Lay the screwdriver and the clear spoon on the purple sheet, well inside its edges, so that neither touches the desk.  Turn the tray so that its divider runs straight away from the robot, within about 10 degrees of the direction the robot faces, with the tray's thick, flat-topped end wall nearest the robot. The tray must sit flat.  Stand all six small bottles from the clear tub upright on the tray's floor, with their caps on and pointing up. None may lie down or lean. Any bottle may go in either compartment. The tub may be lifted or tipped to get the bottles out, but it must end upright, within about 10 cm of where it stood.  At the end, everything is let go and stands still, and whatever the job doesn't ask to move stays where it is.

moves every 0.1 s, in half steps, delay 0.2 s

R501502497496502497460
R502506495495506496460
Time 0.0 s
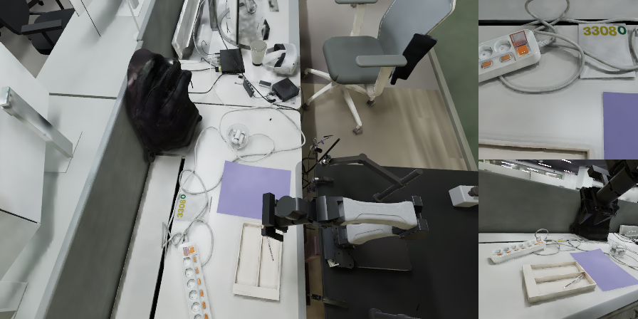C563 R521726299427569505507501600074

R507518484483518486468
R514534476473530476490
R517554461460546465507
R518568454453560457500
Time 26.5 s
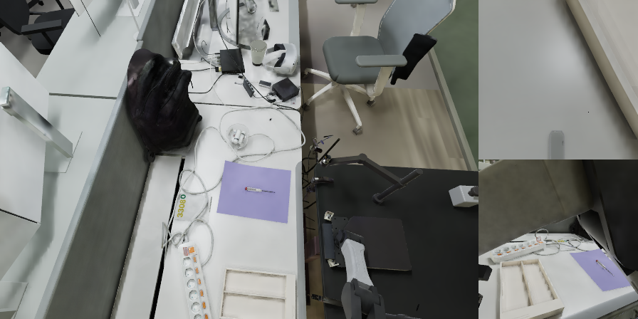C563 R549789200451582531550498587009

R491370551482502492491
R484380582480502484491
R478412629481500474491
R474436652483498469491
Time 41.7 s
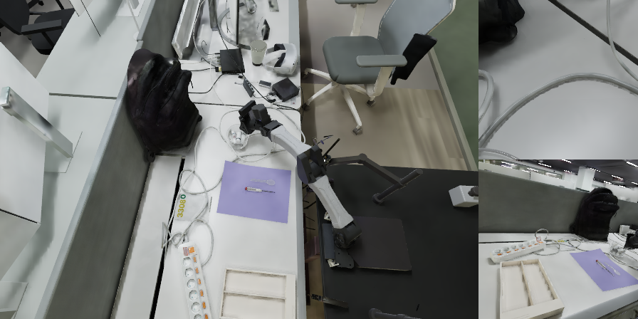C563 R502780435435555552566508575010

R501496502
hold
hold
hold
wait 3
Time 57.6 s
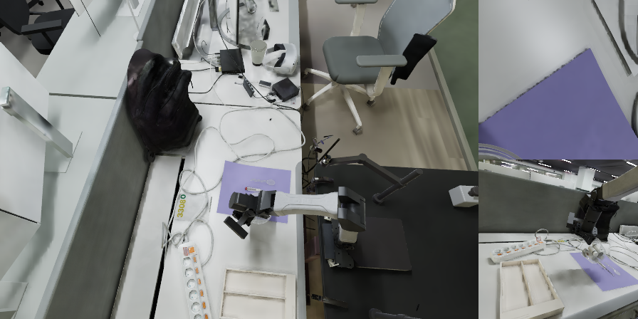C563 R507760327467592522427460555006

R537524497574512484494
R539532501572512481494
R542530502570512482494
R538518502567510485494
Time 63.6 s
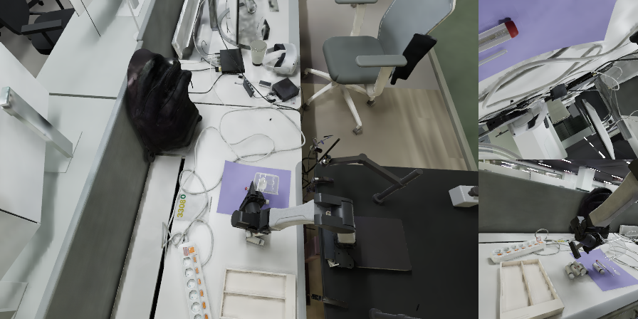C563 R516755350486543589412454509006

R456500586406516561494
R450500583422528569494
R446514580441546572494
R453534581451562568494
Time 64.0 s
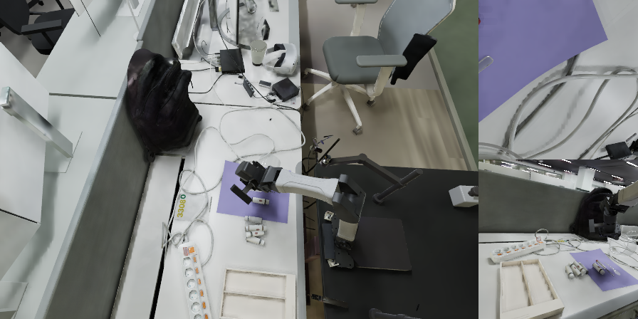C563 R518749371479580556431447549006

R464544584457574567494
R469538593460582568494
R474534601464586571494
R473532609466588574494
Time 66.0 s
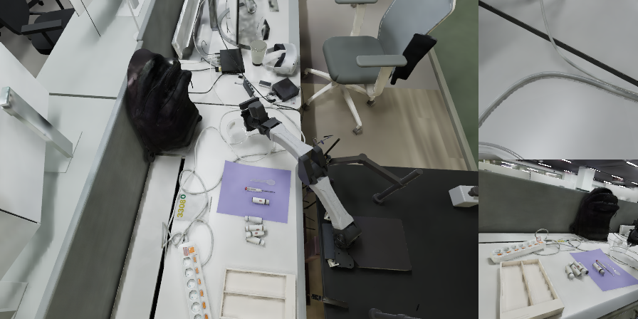C563 R507771436456560567585505552006

R496574489489500497494
R496572489489500497494
R496570489489500497494
R496570489489500497494
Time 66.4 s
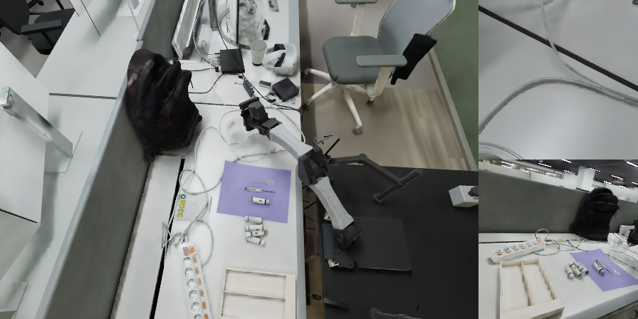C563 R507772436455559567585505552006

R497564490489500497494
R496542493495500498494
R495510498
R497506499
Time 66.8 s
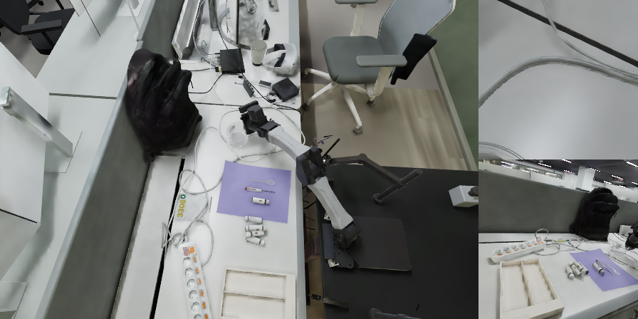C563 R507779435457563565586506551007

R499508498
R499508498
R500506500
R503506501
R503506501
R502506499
R502506499
R502506499
R502506499
R502506499
R502506499
R501506497
R501506497
R502506499
R502506499
R501506497
R501506497
R502506499497500499522
R502506499497500499522
R499504498499500498519
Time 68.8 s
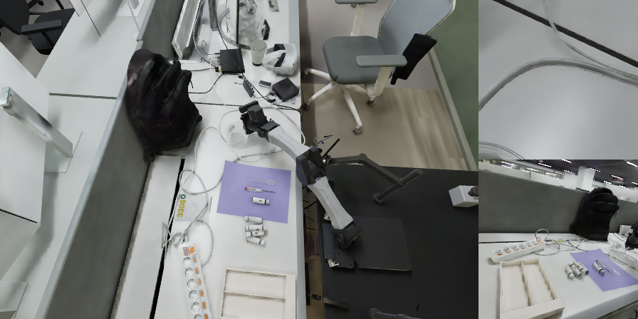C563 R507779436456562565585507551006

R497484502
R496462509506500503500
R494454510507500505500
R494450510507500505500
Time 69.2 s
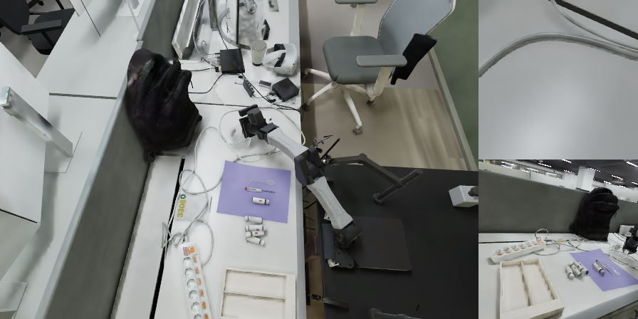C563 R508786434458566562586507551028

R493448508507500505500
R493432508507500505500
R495418507507500505500
R494390510508500507500
R492366514512500509500
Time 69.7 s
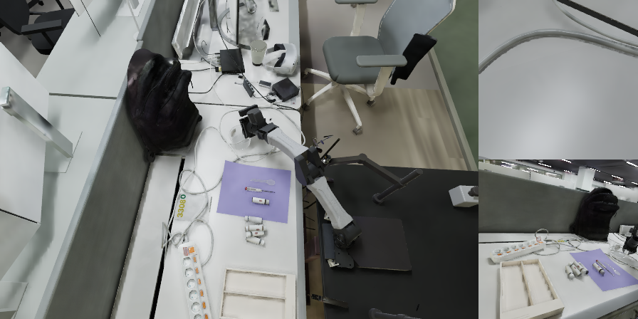C563 R508786433458567561586506551028

R490342515516500512500
R495338507516500512500
R506332490516498512500
R514328476515496510500
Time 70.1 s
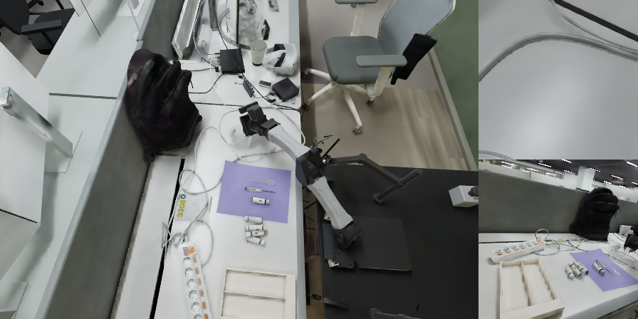C563 R509780432460570559586506551028

R526350435509490504505
R533382404504482500505
R534426364498470492500
R526454341492460486500
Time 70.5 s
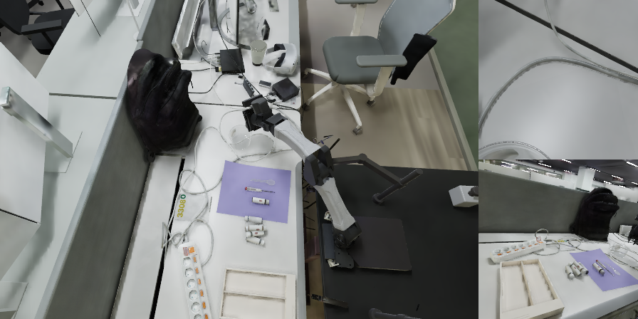C563 R512763428458567561586506551029

R519466325491454484500
R517468321491452484500
R522466321492452486500
R525466326494452485500
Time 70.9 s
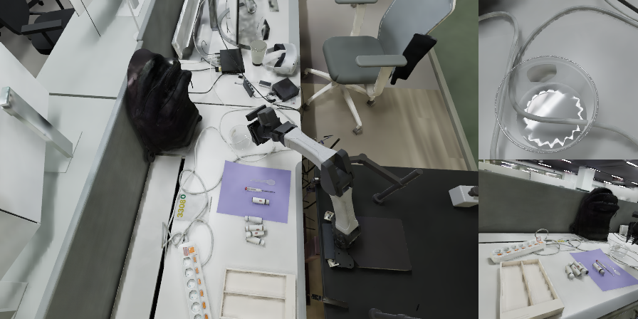C563 R520757401456576548576503565033

R529472326494452485500
R529478326494452485500
R530486328494452485500
R531490329496452484500
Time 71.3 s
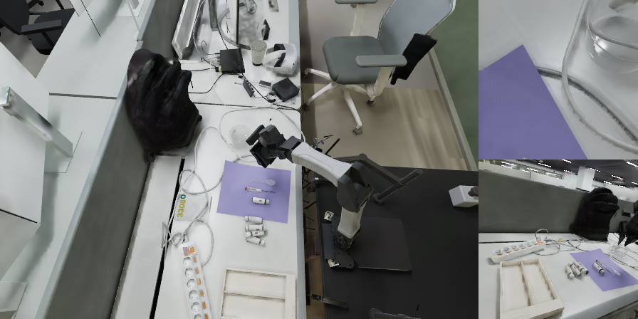C563 R524756375455583533561501579033

R534494330496454484500
R535498329496454484500
R536500334497458483500
R539504339499460482500
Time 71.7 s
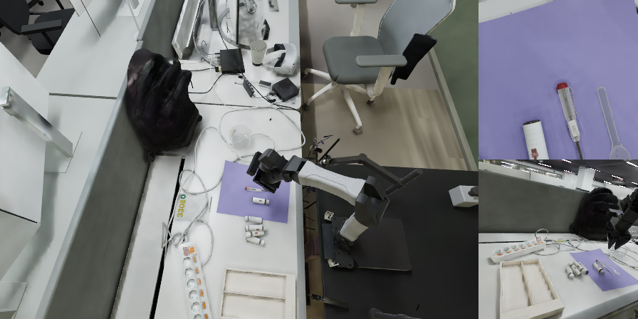C563 R530756342460590514535501594033

R535504361500466484500
R534504385499474487500
R526502428501488493500
R520500457503496496500
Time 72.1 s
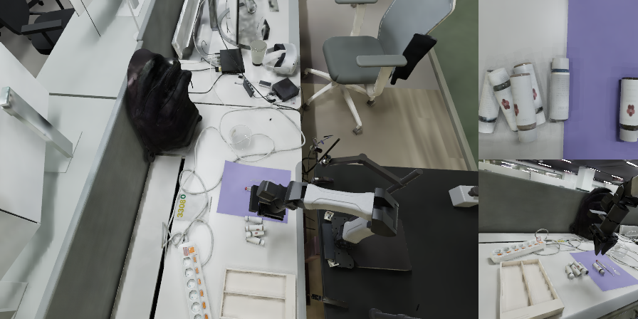C563 R534757317467594502511502599033

R515496482
R514494492
R512494498
R512496498
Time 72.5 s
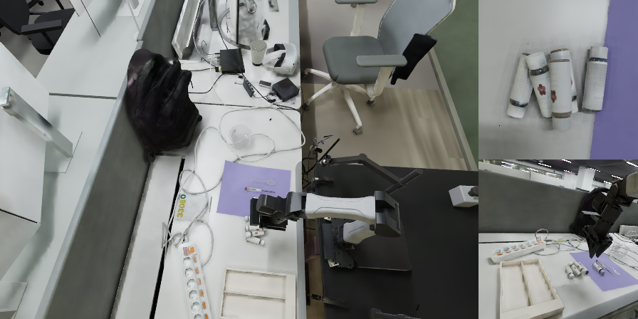C563 R536758307471596499503502600033

R512496498
R511496496
R508494498
R503496498
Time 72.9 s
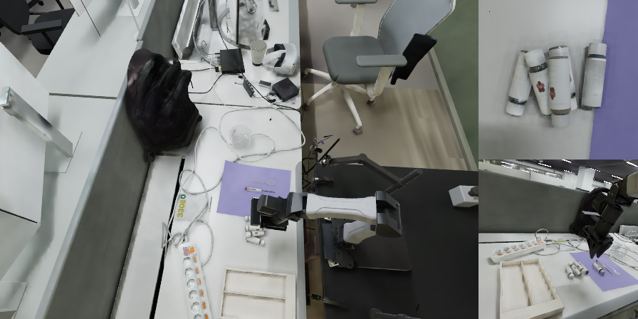C563 R537758307471596500505501600033

hold
hold
hold
hold
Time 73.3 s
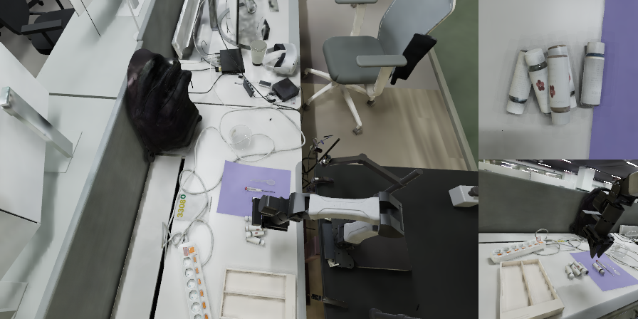C563 R537757307470596501505501600033

hold
R496504500499500507510
R493508499499498514510
R478524501499496539505
R465534503500494562500
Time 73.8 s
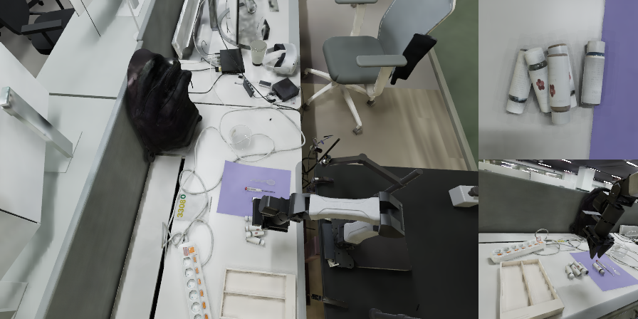C563 R537758307469595501506501600041

R465548499500492578500
R470558499498490583500
R479570496497488573500
R489580492496486559500
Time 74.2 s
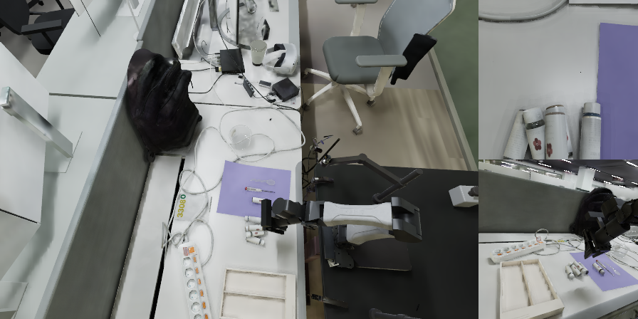C563 R528762308431572504505498600044

R501588490495488532500
R516602487492490507500
R517590490493494495500
R510568497494496494500
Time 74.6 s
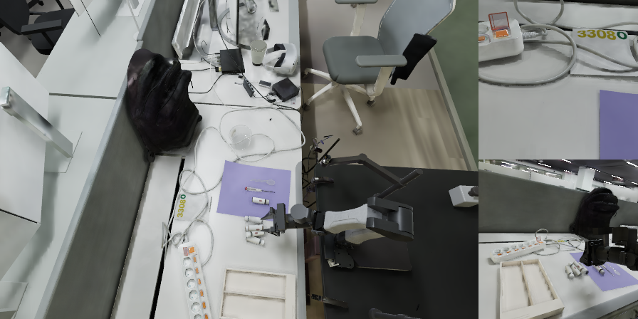C563 R523771308408539502501497600044

R507546501494498494500
R505532502495500496500
R504518503
R502514503
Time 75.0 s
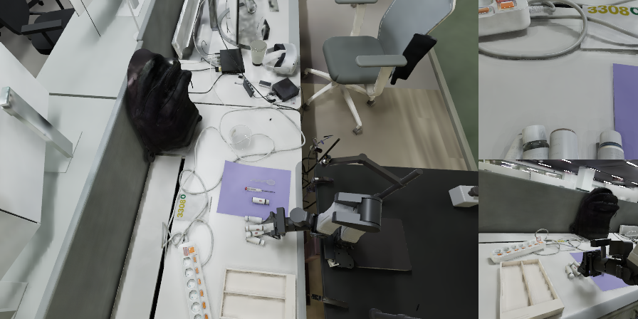C563 R525781307408540500499499600044

R502512503
R500510504
R500508504
R500508504
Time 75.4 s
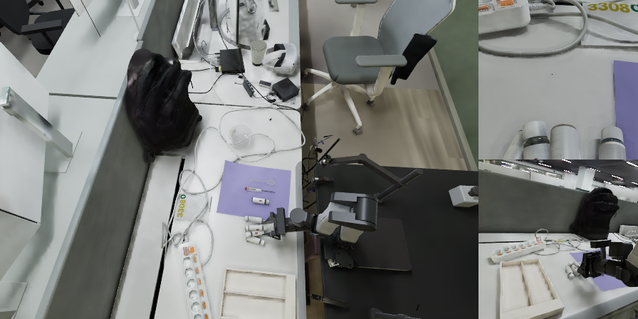C563 R525781306408540500499499600044

R499506503
R497502502
R497500502
R495496503
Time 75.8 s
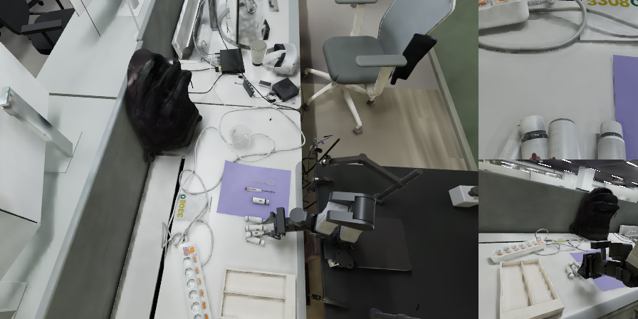C563 R525783307409541500500500600044

R497498502
R496496500
R497496502
R497498502
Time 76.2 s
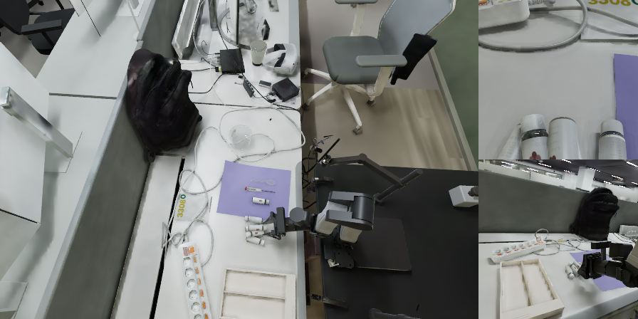C563 R525783307409541499499500600044

R497498502
R497498502
R497498502
R497498502
R497498502
R497498502
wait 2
R500500500500500500460
R500500500500500500460
R500500500500500500472
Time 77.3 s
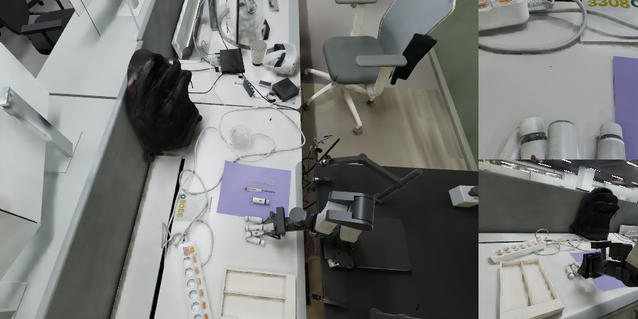C563 R525783307409540499499500600036

R499500498500498500480
R499500498500498500480
R499500498500500500480
hold
